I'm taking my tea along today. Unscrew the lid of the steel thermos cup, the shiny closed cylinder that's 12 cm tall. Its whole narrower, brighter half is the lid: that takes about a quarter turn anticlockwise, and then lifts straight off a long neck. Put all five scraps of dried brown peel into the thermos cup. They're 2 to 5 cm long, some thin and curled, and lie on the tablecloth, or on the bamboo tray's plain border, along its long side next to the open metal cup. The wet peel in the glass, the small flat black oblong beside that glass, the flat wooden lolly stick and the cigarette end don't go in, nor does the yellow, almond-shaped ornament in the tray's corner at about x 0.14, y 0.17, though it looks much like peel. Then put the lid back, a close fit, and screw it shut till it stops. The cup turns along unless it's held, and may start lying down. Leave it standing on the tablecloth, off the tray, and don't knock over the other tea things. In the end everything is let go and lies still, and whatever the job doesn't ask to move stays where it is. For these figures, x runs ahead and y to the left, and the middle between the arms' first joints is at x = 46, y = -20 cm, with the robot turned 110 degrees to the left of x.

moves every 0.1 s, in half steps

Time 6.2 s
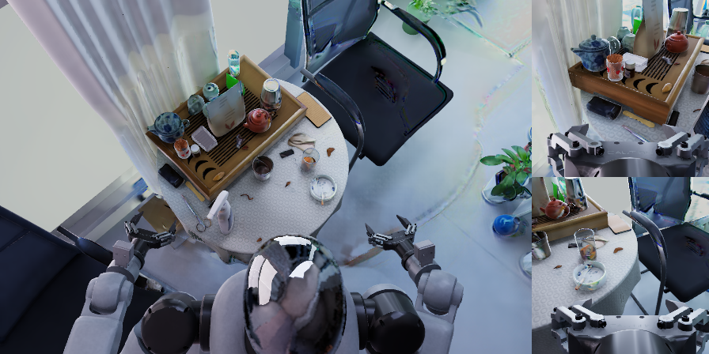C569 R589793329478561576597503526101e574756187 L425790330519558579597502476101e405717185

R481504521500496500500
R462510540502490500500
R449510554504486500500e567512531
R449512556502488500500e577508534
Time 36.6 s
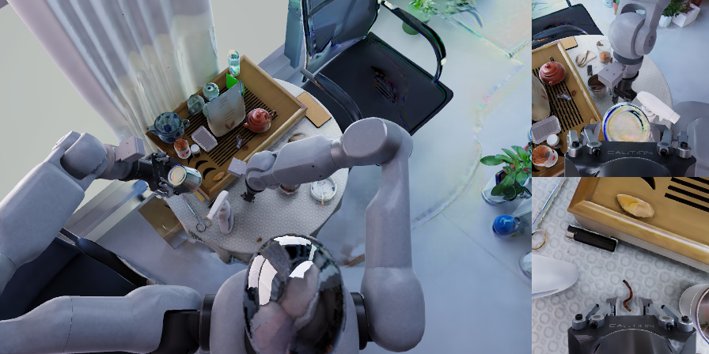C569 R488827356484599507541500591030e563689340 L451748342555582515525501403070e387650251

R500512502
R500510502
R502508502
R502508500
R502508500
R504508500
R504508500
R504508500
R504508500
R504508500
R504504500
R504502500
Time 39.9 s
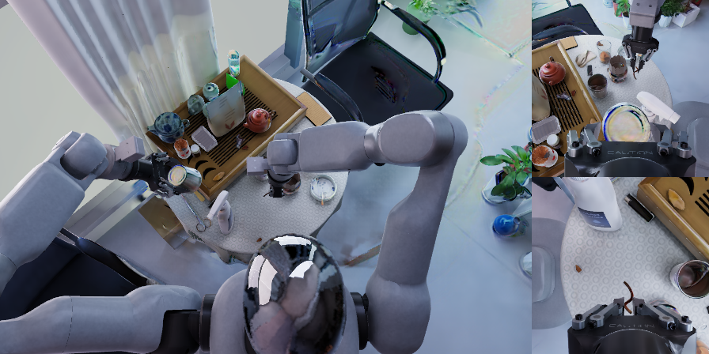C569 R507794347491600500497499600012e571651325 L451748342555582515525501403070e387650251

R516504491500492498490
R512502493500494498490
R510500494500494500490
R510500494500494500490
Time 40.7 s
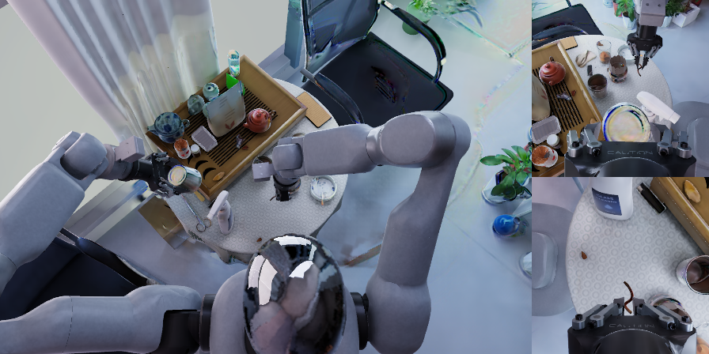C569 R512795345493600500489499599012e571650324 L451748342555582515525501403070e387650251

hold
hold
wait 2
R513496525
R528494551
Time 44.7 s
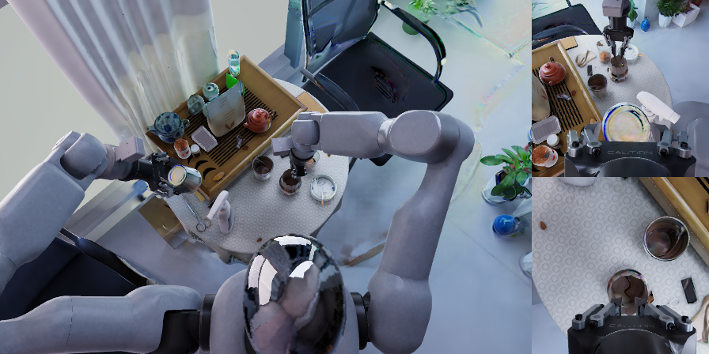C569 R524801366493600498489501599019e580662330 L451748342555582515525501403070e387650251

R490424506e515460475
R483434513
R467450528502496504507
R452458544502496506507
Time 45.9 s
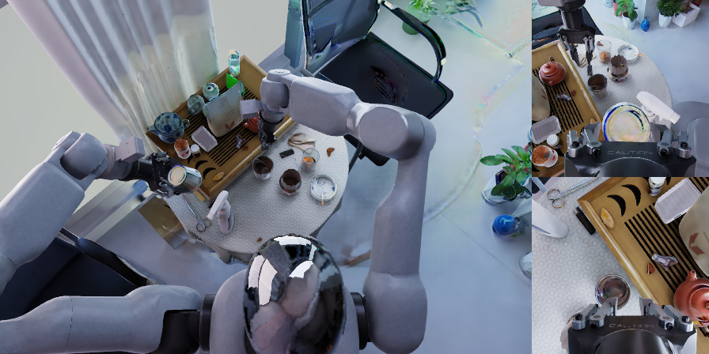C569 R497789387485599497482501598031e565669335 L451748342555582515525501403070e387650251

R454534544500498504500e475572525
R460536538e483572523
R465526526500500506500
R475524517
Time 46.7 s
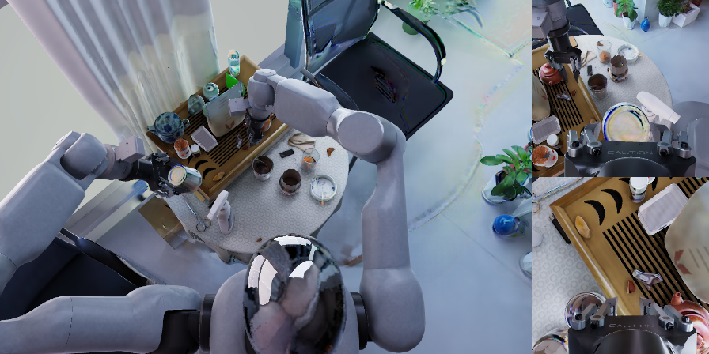C569 R489801394484599497481500598031e559686340 L451748342555582515525501403070e387650251

R492512502
R494510504
R494510504
R494510502
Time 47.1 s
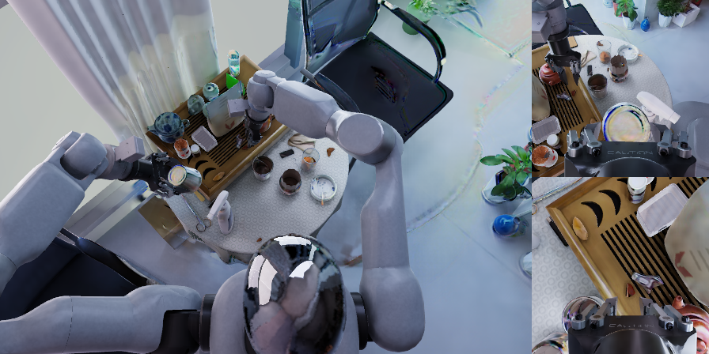C569 R487803394483598497481500598031e559690341 L451748342555582515525501403070e387650251

R496510502e506522502
R498506504e510522502
R496502500
hold
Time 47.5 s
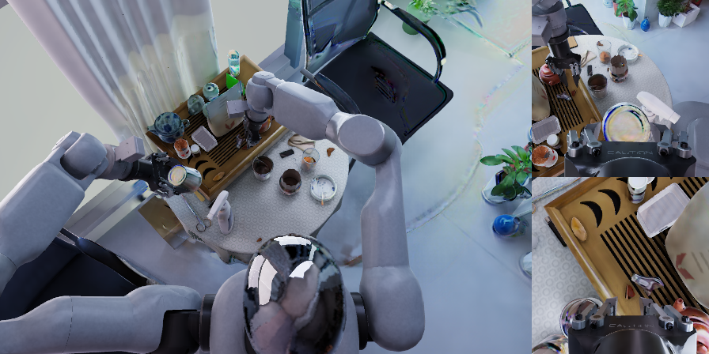C569 R487804394483598497481500598031e560693341 L451748342555582515525501403070e387650251

hold
hold
R496518504500500502495
R492536506500500502495
R492540502
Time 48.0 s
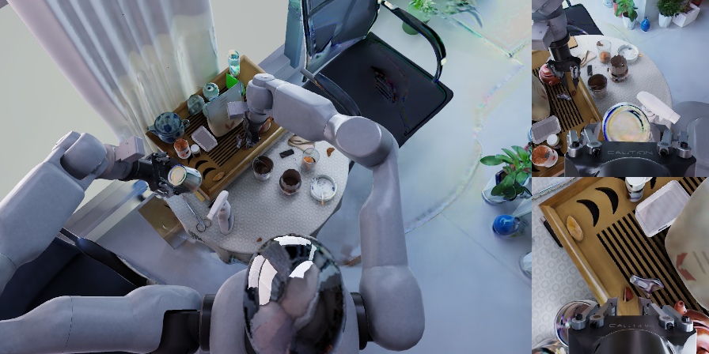C569 R486807395482598497481500598028e559695341 L451748342555582515525501403070e387650251

R494534502
R498522504e502530500
R498514502e508526500
R494504498500502502473
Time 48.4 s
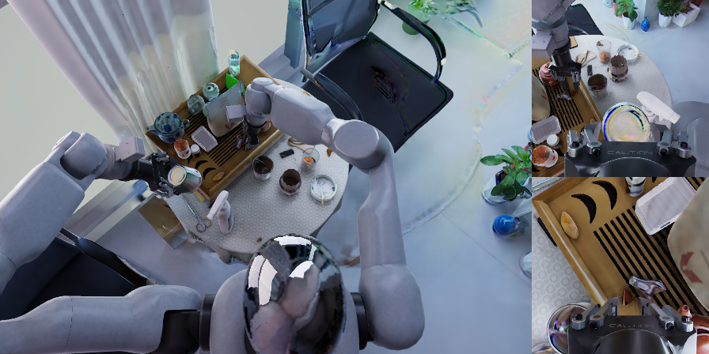C569 R486812395482598497481500598022e559701341 L451748342555582515525501403070e387650251

R498500498500500500473
R500500498500500500483
R498500498500500500487
R498500500500500500487
R498500500500500500487
R500484498
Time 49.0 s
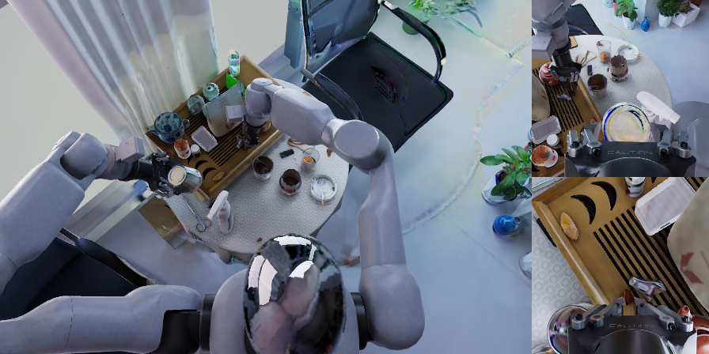C569 R485812395482598497481500598014e560700341 L451748342555582515525501403070e387650251

R502466498
R521440485502494498490
R541426470504488496490
R560428455504484492490e579438488
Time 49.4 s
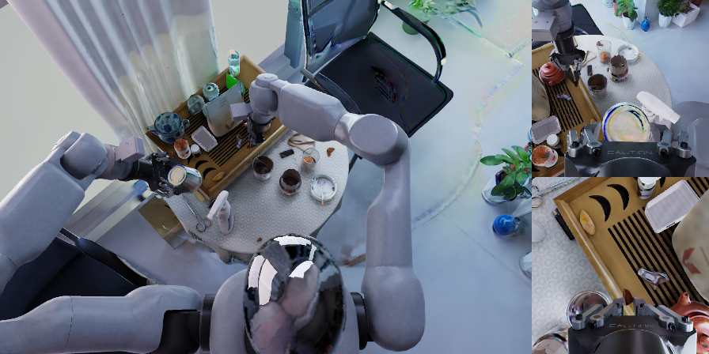C569 R492801391485599498477498597014e567691340 L451748342555582515525501403070e387650251

R567436443504480490490e579442484
R557454441502480494490
R554466448502482494490
R554478454502486492490
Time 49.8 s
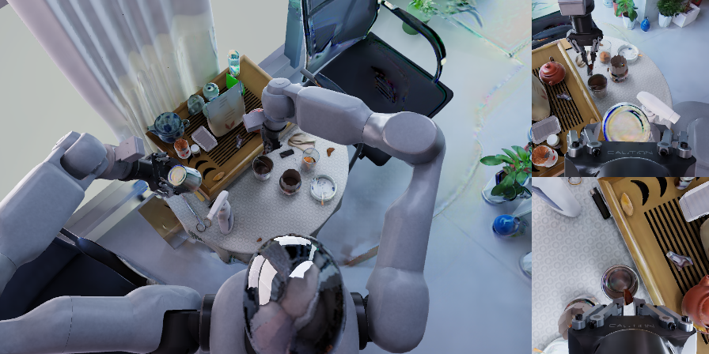C569 R504792381490599499465498594014e581682337 L451748342555582515525501403070e387650251

R556486453502486492490
R556496453502484492490
R554502456500486494490
R533500472500490496490
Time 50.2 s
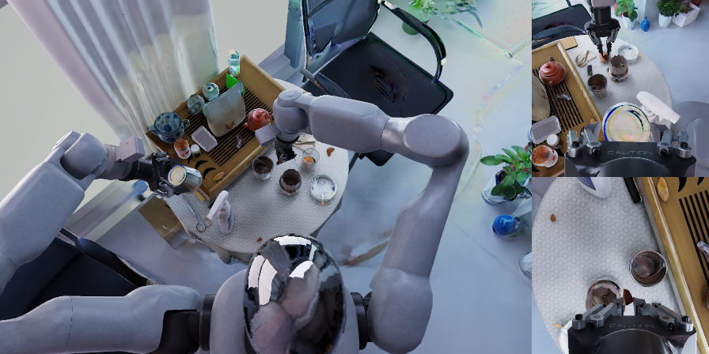C569 R514791373495600499456499590014e588677333 L451748342555582515525501403070e387650251

R527504479502492496490
R525508479502492496490
R527512479500494496490
R521508485500494498490
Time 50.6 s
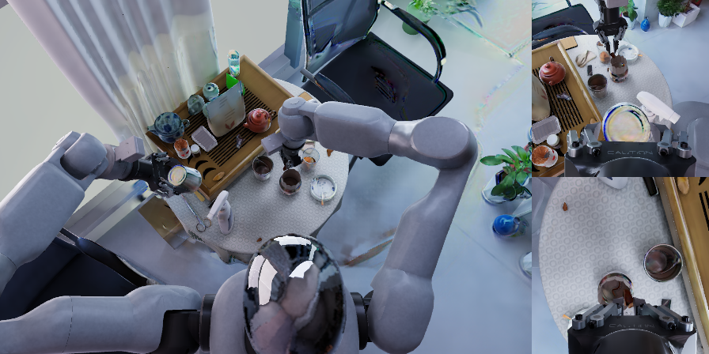C569 R519793369497600500452499588014e591675332 L451748342555582515525501403070e387650251

R517506487e500480494
R514504491500498498490e496478494
R514502493500496496490
R510504494
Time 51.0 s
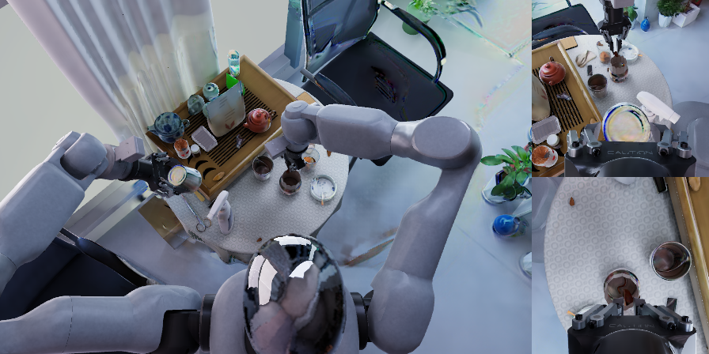C569 R521794367498600499450499587014e591673331 L451748342555582515525501403070e387650251

R510504492
R512502493502498498490
R510502494e494482496
R506502496e490482498
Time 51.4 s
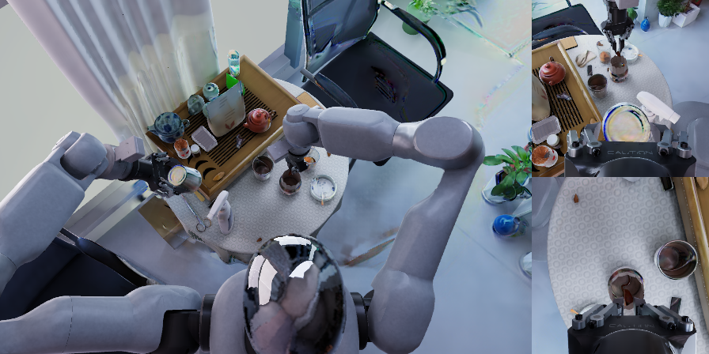C569 R523795366499600500449499586014e592672330 L451748342555582515525501403070e387650251

R504500500
hold
hold
hold
R500530500
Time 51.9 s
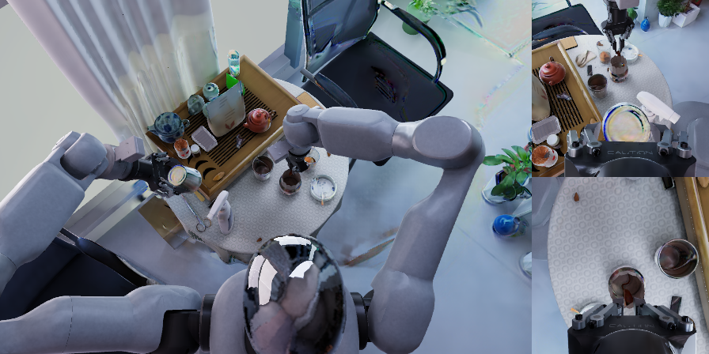C569 R523796366499600501449499586014e591671330 L451748342555582515525501403070e387650251

R500560498
R504562494
R504560498
R502566502
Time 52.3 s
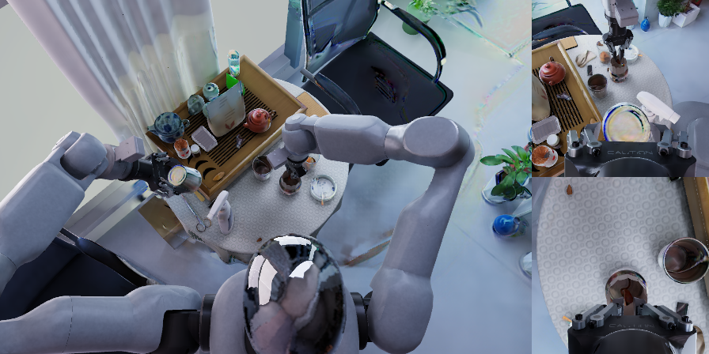C569 R523807366499600501449499586014e589677333 L451748342555582515525501403070e387650251

R504562498
R502534498498500500514
R502510504500500500507
R502502504500500500505
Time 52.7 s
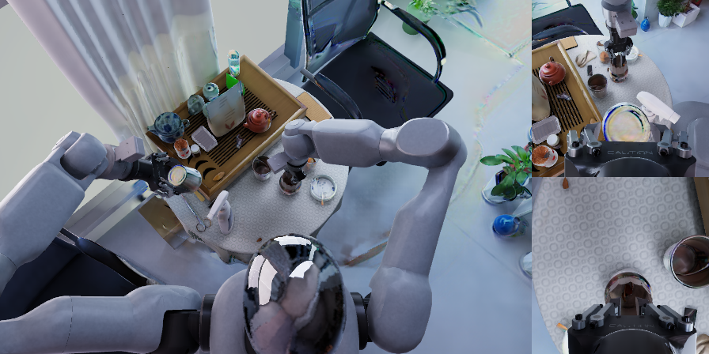C569 R523813365499600500449499586021e588682335 L451748342555582515525501403070e387650251

hold
hold
hold
R502468500
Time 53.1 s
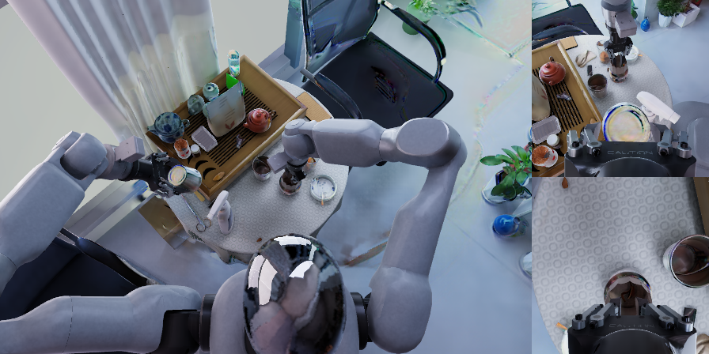C569 R523813366499600500449499586021e588682335 L451748342555582515525501403070e387650251

R500434500
R496412504
R496414502
R504428508500498500500
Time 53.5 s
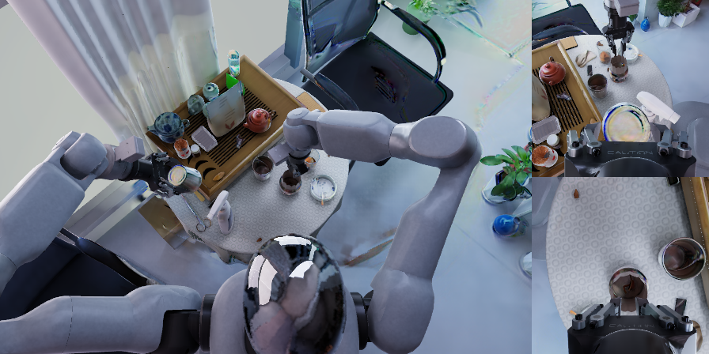C569 R524799365499600499449500586021e590673331 L451748342555582515525501403070e387650251

R511438515500496502500
R530462533500492504508
R548478550498488504508
R556490553496490504506
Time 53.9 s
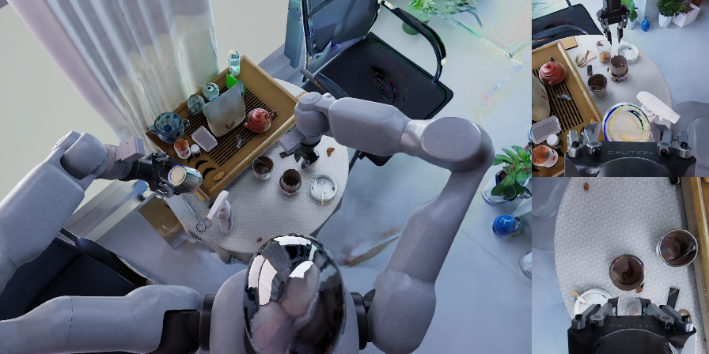C569 R530791371497600497442501581027e595670328 L451748342555582515525501403070e387650251

R554498555498490504509e530528497
R554510553496490504508e528538501
R548516548496490506506
R548520550498490506500
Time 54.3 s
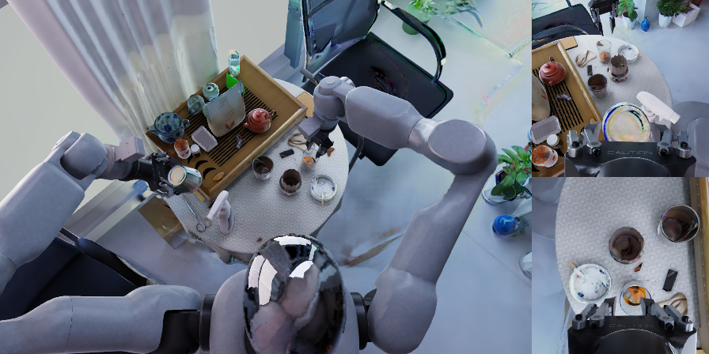C569 R539792380495600494436501576035e599675328 L451748342555582515525501403070e387650251

R552526548496490504500
R552532546496490504500
R550536546498492504500
R548542544498492504500
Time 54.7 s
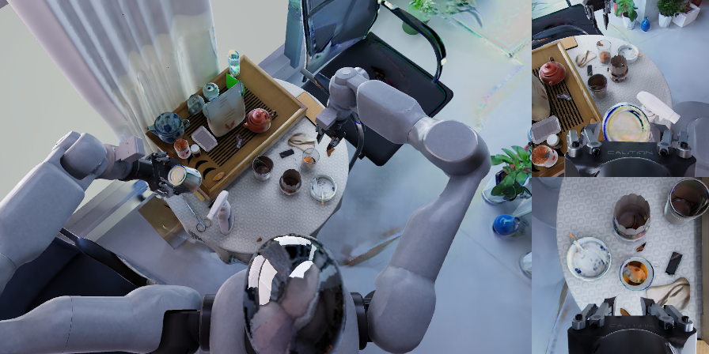C569 R550799389491599490429501570035e599682330 L451748342555582515525501403070e387650251

R546542542496492504500e497554514
R542546540498492504500e493558514
R536546538498494504500
R531542531498494504500
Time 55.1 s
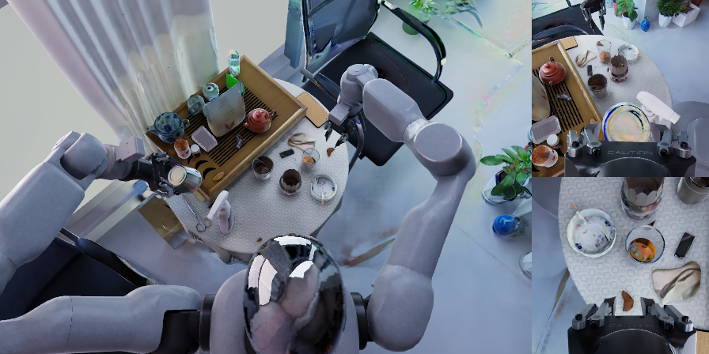C569 R558808396490599487424501565035e597692333 L451748342555582515525501403070e387650251

R523530525
R513528517
R504528508500498502500
R502528504
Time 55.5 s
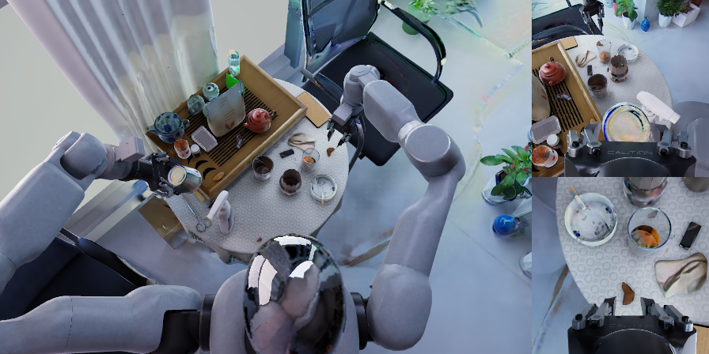C569 R560814399489598487423500564035e595698334 L451748342555582515525501403070e387650251

R504522504
R502516504e504524498
R502514502e506522498
R498512502
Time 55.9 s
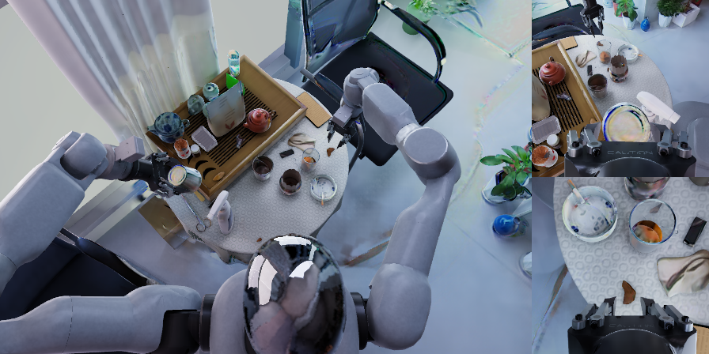C569 R561817399489598486423500564035e595702334 L451748342555582515525501403070e387650251

R500510502
R498510504
R500510502500498502500
R500506502
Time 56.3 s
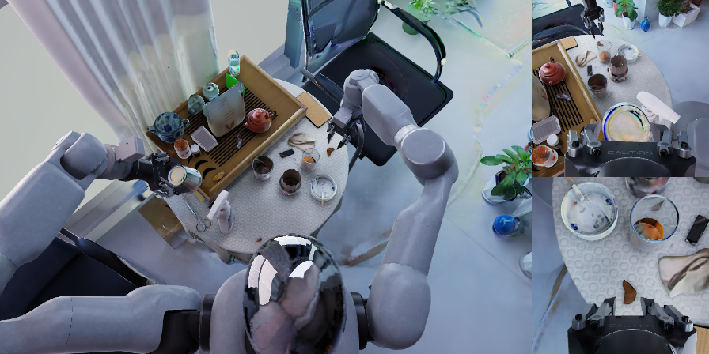C569 R562819399489598486422500563035e594703334 L451748342555582515525501403070e387650251

hold
hold
R496500502
hold
hold
